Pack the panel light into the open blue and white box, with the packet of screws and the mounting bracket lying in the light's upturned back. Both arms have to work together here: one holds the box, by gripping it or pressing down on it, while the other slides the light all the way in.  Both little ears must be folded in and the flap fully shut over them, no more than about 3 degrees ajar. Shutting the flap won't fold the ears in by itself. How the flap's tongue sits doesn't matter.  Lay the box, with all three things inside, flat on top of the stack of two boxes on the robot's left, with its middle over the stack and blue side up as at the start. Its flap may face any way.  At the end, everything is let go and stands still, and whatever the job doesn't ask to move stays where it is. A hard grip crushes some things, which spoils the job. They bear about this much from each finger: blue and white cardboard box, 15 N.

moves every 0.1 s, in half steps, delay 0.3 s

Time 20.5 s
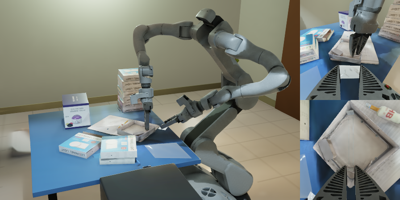C520 R492709704503598479488521597023e486591801 L516695689424557530536500593059e646604623

R497440503
R494436500499498502500
R478456507498486512500 L481500510
R470476519497474520500 L462500518
R466488528496470522500 L438496524
R463490525494472521500 L426492526
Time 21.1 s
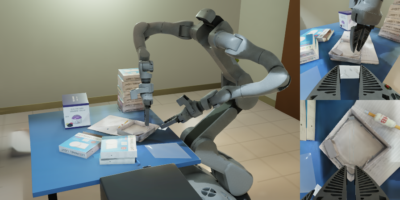C520 R491701705501598479485521597023e486587803 L515696689424558530536500593059e645605623

R463492527496472524500 L419488524
R465494526496472524500 L419488524
R467494526496470522500e514472533 L422492522499500504488
R500500500500500500500 L500500500500500500494
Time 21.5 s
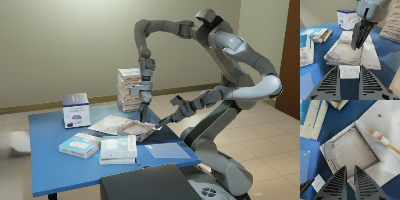C520 R484700710490596476462519591023e488583809 L506698694425558530537499593056e637615623

R500500500500500500500 L500500500500500500488
R493502502498494506500 L511514521501502496488
R501502509 L489498507500500500488
R499494497 L498498499500500500488
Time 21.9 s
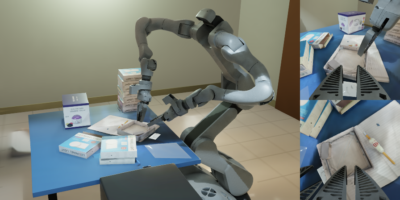C520 R481700714485595473451517586023e489581813 L498697696424558529536500593041e631623625

R499496497 L501500503501500498488
R499496497 L501500504501500498488
L502500505502502501490
L502500505502502501492
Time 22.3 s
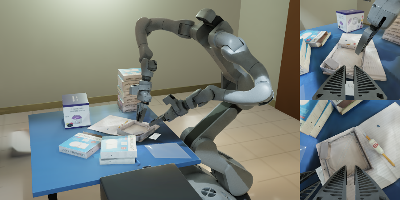C520 R480701714484595472449516585023e490581814 L497698698424558530536500593020e630624625

L504502501500500500495
hold
hold
hold
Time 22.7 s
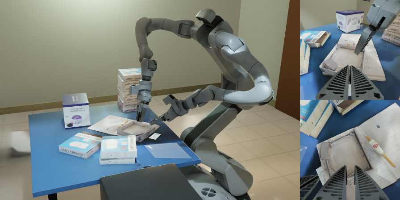C520 R480701714484595472449516585023e490581814 L497698698424558530537500593001e630624625

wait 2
R488498509500490506500 L511502493500504500540
R475496516499480515500 L524504486500506500540
R468496522497474520500 L539512476500508500540
R468494522497476520500 L545516476501508498540
R481496517498486512500 L535516485501506498540
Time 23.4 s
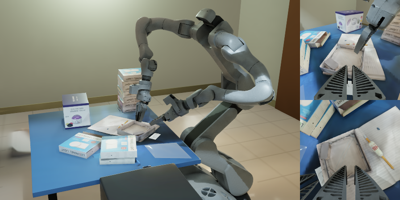C520 R478700715482594471445515582023e490580815 L498697697424557531538500592024e631622624

R483494513498488510500 L531514490501504498533
R483496513498484510500 L527508484500504500518
R484498513498486510500 L527510484501506498507
R484498513499490508500 L523510489
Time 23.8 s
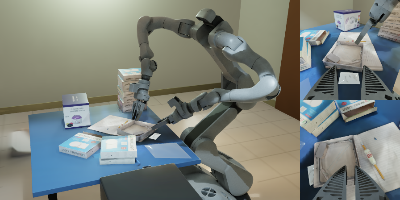C520 R473699718475591466432509573023e494579821 L505699693426557535542500591081e635613621

R493498508499494504500 L515508493
R493498508499494504500 L512506496500502500500
R493500508501494504500 L511504493
R493500508501494504500 L510502491
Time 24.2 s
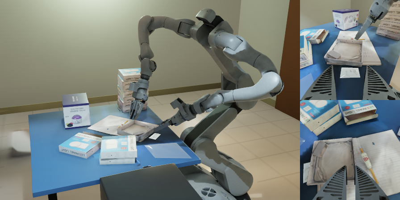C520 R470699720473588462425505566023e496578825 L509700691427557537545500589092e636608620

R493500508500492506500 L511504493500502500500
R492500510500494506500 L511504493
R493500508501494504500 L510504491
R496500505 L507504494
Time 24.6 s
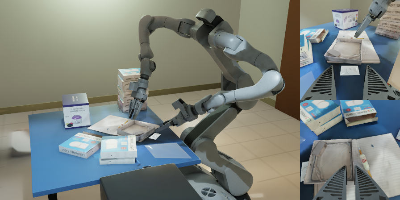C520 R468698721471587460422503563023e498578826 L511700690427557538546500589092e637606619

R498502506 L503502497
R499502504
R499502504
R499502504
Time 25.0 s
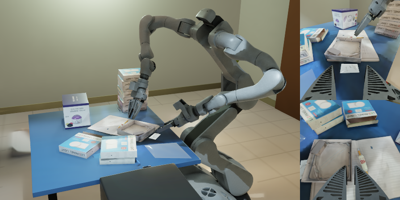C520 R468698722470586459420501560023e499578828 L512701689427557538546500589092e638605619

R499502504
hold
hold
hold
hold
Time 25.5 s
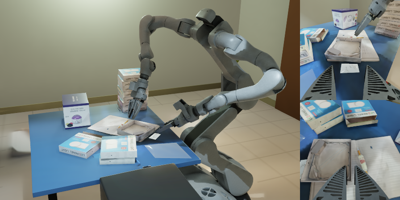C520 R468698722470586459420501560023e499578828 L512701689427557538546500589092e637606619

L479518510500502500500
L466532517
L452520504
L455512501
L466516505499502502500
L471514502
L475512499
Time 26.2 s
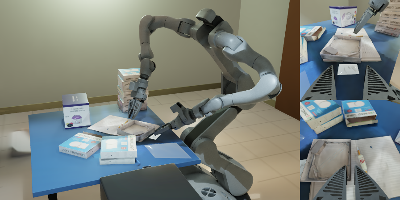C520 R467698722470586459420500560023e499578828 L508706692428557539548499588092e634612620

L485506501
L489506500
L496510501
L496512501
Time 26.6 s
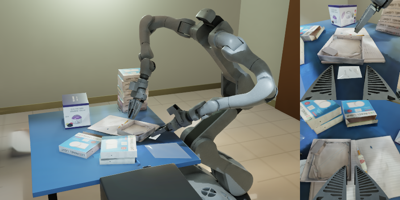C520 R467698722470586459420500560023e499578828 L504709693428557540548500587092e631617622

L493510502
L491508501
L493506502
L493504502
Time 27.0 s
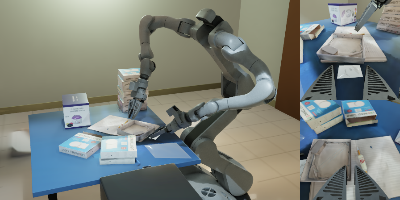C520 R467698722470586459420500560023e499578828 L504712693428558540548500587092e631619622

L495500502
L496498501
L497498501
hold
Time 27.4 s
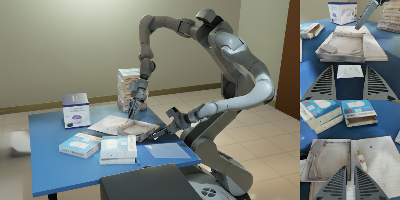C520 R467698722470586459420500560023e499578828 L503713694428557540548500588092e630621623

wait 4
L498500499500500500494
L498500499500500500494
L500500500500500500488
L502500501500500500488
L502500501500500500488
L500500500500500500488
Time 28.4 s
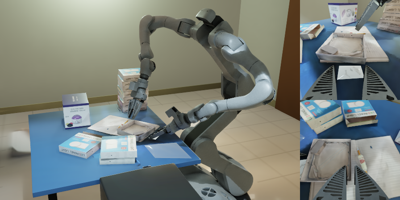C520 R467698722470586459420500560023e499578828 L502713694428557540548500588084e630621623

L500500500500500500488
L502500501500500500488
L502500501500500500488
L500500500500500500488
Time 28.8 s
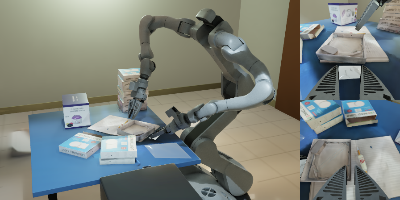C520 R467698722470586459420500560023e499578828 L502713694428557540548500588064e630621623

L500502500500500500494
L500500500500500500494
L505464498500500500494
L511426493500500500504
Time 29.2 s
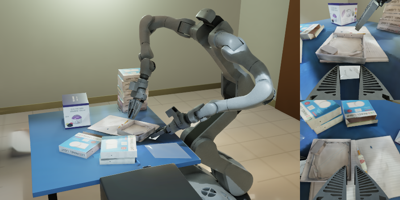C520 R467698722470586459420500560023e499578828 L502713694428557540548500588060e630620623

L511426506
L507446515501500496500
L473470522501496498500
L450490533501494498500
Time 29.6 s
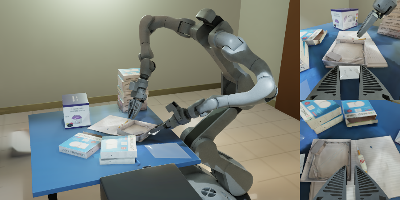C520 R467698722470586459420500560023e499578828 L502703692427556539548501588060e631616621

L423486529499492502500
L441480515501494504500
L441482515501494504500
L441494521500492500500
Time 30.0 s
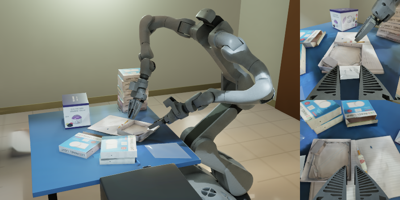C520 R467698722470586459420500560023e499578828 L498700697428558537545499589060e628620622

L435492521499492502500
L445490516499494504500
L455494513
L462496510500496500500
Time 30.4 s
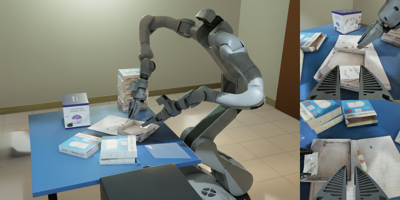C520 R467698722470586459420500560023e499578828 L487698702426558534541499591060e621630626

L468496507
L476496508
L481498506
L483498505499498502500e492516516
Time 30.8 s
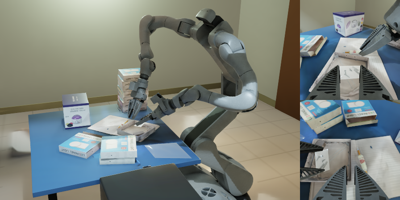C520 R467698722470586459420500560023e499578828 L480698705425557532539500592060e614637630

L484500503e494516517
L491502507
L492502505501498498500
L490500505
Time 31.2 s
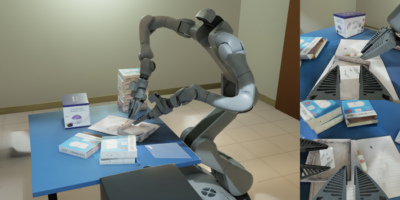C520 R467698722470586459420500560023e499578828 L476697706424557531538500592060e611639632

L490500503
L494500500
hold
hold
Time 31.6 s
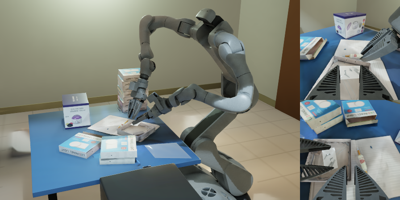C520 R467698722470586459420501560023e499578828 L474697707424557531537500593060e610641634

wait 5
R500514500 L501518503
R500526500 L501532503
R504532499 L498530499
R504528499 L500524500
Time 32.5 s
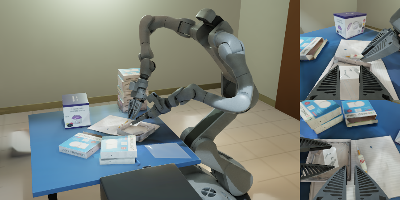C520 R467699723470586460420500560023e499578828 L474698707424557531537500593060e609641635

R505520498 L502518501
R503516497 L502514501
R501514496 L502514501
R501512496 L500512500
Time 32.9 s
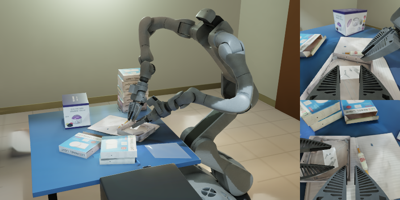C520 R467704723470587460420500560023e498580827 L474703707424557531537500593060e609642635

R502510494 L500510500
R502510494 L500510500
R500510494 L500510500
R502508494 L501508503
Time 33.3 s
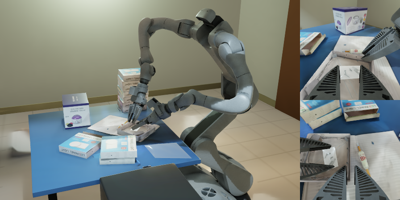C520 R467706723470587460420500560023e497581826 L474706707424557530537500593060e609642635

R502504494e503512503 L501502503
R501502496e505510504
R501504503
hold
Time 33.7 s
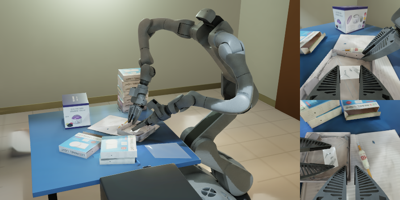C520 R467708723470587460420500560023e497582825 L474708707424557530537500593060e609642635

hold
hold
hold
hold
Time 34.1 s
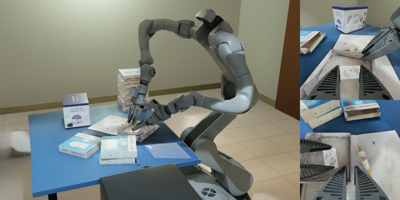C520 R467708723470586460420501560023e497583826 L474708707424557531537500593060e609642636

hold
hold
R501500498498500499477 L498500499500498500514
R501500498498500499477 L500500500500498500512
R500500500500502500495 L501500498500500500508
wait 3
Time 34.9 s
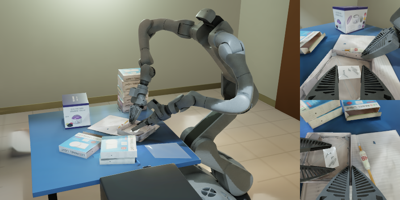C520 R467708723470586459420501560002e498584826 L474708708424557530537500593070e610642636

L498470499
L500440500
L501438503
R501492498 L492440497498498499500
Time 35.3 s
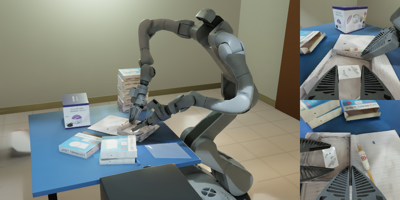C520 R467708723470586460420501560002e498584826 L474707707424557530537500593070e610642636

R501486498 L481436489
R498482499 L478436490500498500500
R493478502 L464462476501494498500
R492474504 L448484466501492496500
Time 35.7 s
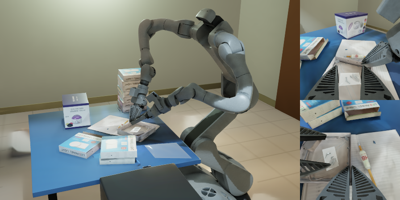C520 R468708723470587459420501561002e498584826 L473695706424558529536500593070e609642635

R492472504 L439492456501490496500
R486478508500498500498 L437494456501490498500
R481482512 L437496458499490497500
R474484514 L437498456499490496500
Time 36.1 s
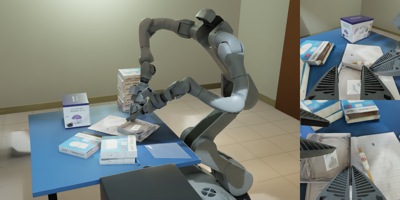C520 R468704722470586459420501560002e498582827 L465689700423559525531500595070e602643636

R479488510 L460496475501494498500
R479494511499498502498 L460496475501494498500
R477498515 L450500467501492498500
R470498517501498503498 L439498456501490498500
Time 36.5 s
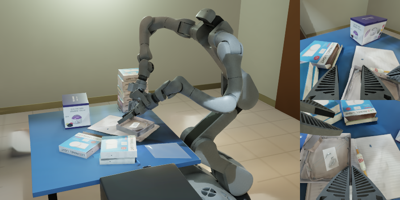C520 R466701724471587459420502560002e500580829 L454689691423560520525500597070e593644638

R479498511 L461496473501494498500
R479498511500498500498 L459496472499494497500e460486492
R476498514 L449500464499492496500e452482491
R467498520501498503498e511506510 L436496453499490497500
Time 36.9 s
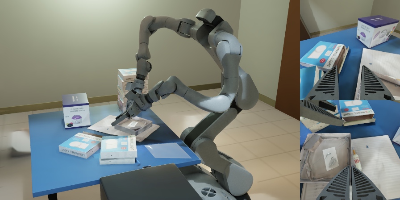C520 R462700726472586458419502559002e501579830 L445689685423561516520499598070e586643638

R478498513e507506509 L458492474
R483500513500498500498 L460494477500494500500
R480502514 L449498464501492498500
R470500519500498500498 L437496456501490498500
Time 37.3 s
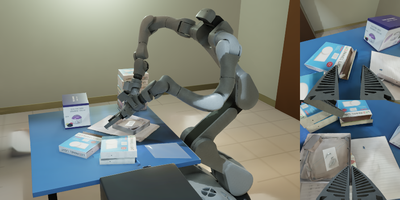C520 R458700728472586458418501557002e502579831 L436689677423563511514500599070e577640638

R480498514 L458494474
R479498516 L458494476500494500500
R475500516502498501498 L448498466499492497500e450468497
R470500519 L436494455499490497500e439460497
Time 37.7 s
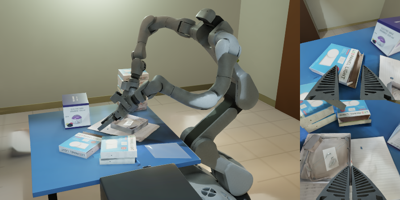C520 R455700730474586457417503556002e503579832 L427689671424564507509499600070e570637638

R479498511 L455488471
R479498511499496502498 L457500478500496500500
R476498514 L448516473501494498500
R471498521 L441514463501492498500
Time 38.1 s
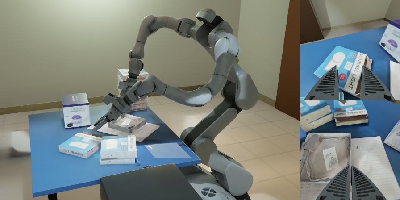C520 R452700732474587457417503555002e503579832 L418690664425566503503500600070e562633638

R470498519502498501498 L447526481
R472500519 L460540494
R473498516499496502498 L470542500
R481496512 L477528500
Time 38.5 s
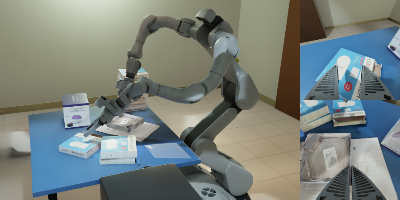C520 R448700734475586456416503554002e503579833 L409694658426567500499500600070e554628640

R476498514 L485520501
R473498516500498500498 L491516501
R473498516 L497516501
R476498513 L497510501
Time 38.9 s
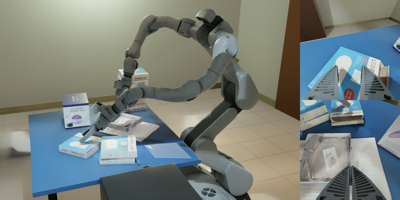C520 R444701737476586455414503552002e503579833 L404701658426567500499500600070e549625643

R481498510 L497506501
R485496507 L499504502
R485496505499498502498
R488496504
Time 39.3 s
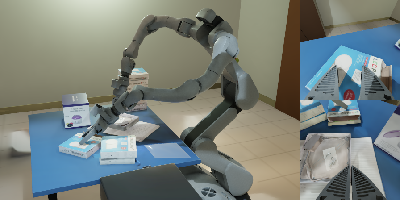C520 R440701739477586455414503551002e503578832 L403704657425567500499500600070e548625643

R487498506 L499504502
R487498506502498501498 L499504502
R486498508 L501506503
R492500505 L502504501
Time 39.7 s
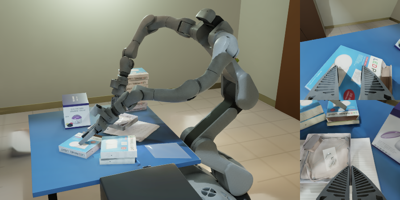C520 R439700740477586455414503551002e503578832 L403704657425567500499500600070e548625644

R495498502 L502504501
R497498501 L502504501
L502504501
L502504501
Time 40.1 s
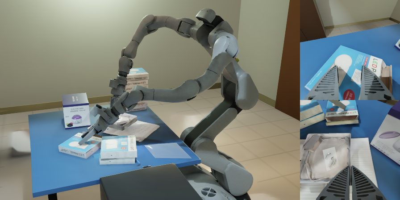C520 R437700741477586455413503550002e502578832 L403704658425566500499500600071e548625644

L502504501
L502504501
L502504501
L502504501
L502504513
L501504526
L503506539
L504506546
L504504546
L504504542
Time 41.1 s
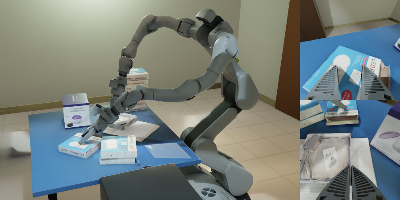C520 R437700741477586455413502550002e502578832 L402704660425566499499500600071e547625645

L503492527
L504480512
L506480507
L509488505501498498500
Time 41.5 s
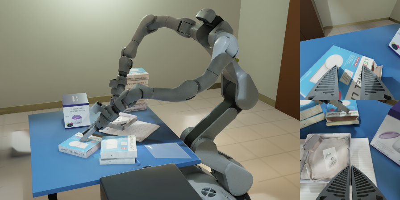C520 R437700741477586455413502550002e502578832 L403704667425566499499500600071e547626648

L533498521501492492500
L556500540502488488500
L553506547504490489500
L553510547504490489500
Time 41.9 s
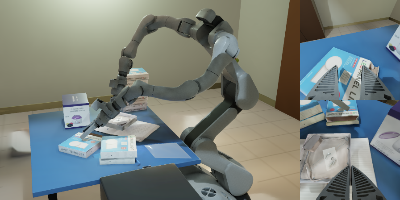C520 R437700741477586455413502550002e502578832 L404700668426567498497501600071e548628648

L554506545502490488500
L552506549503492491500
L541506540505494493500
L533506531503494492500
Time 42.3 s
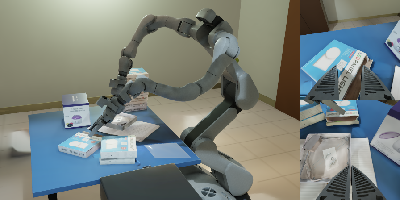C520 R437700741477586455413502550002e502578832 L414700673432572491488501599071e551633654

L527504525503496492500
L523502525504498495500
L520502520501498496500
L517504517501498496500
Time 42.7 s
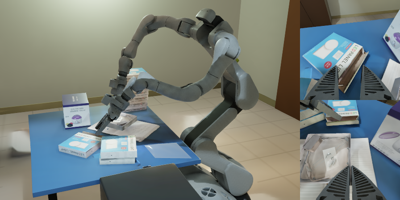C520 R437700741477586455413502550002e502578832 L421701679436576488483501599071e553638661

L513502516
L512502513503498499500
L512502513503498497500
L512504513
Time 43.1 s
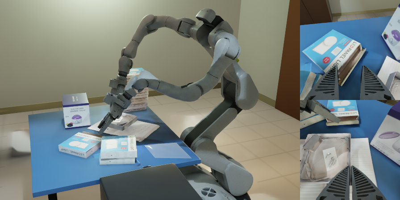C520 R437700741477586455413502550002e502578832 L424701681438577487481501598071e554639664

L510502512501498498500
L507502509
L504502506e499498496
Le498498493
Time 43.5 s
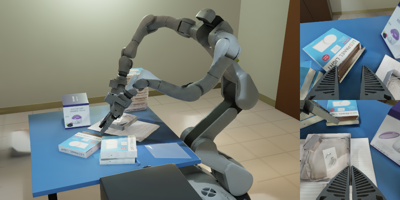C520 R437700741477586455413502550002e502578832 L426701683439578487480501598071e554640666

hold
L497496497
L496496499
hold
